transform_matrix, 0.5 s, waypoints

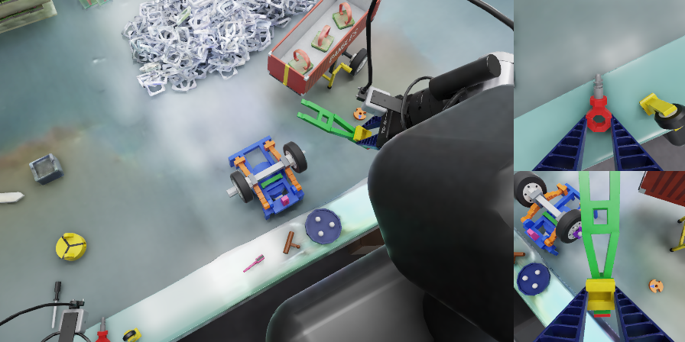R 312 -223 153, 40 41 -82, 71 -70 0, 33. L 202 464 12, 29 -14 -95, -43 -90 0, 31. Camera 92 151 918, 31 -17 -94, -48 -88 0
right matrix: 0.577 0.712 0.401 0.312 0.582 -0.703 0.409 -0.223 0.573 -0.003 -0.820 0.153; gripper: 0.033
left matrix: 0.852 -0.432 0.295 0.202 -0.409 -0.902 -0.141 0.464 0.327 0.000 -0.945 0.012; gripper: 0.031

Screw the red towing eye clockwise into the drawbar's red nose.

right matrix: 0.719 0.563 0.407 0.307 0.417 -0.818 0.395 -0.223 0.556 -0.114 -0.824 0.202; gripper: 0.000
left matrix: 0.858 -0.434 0.276 0.201 -0.407 -0.901 -0.152 0.459 0.314 0.018 -0.949 0.061; gripper: 0.000
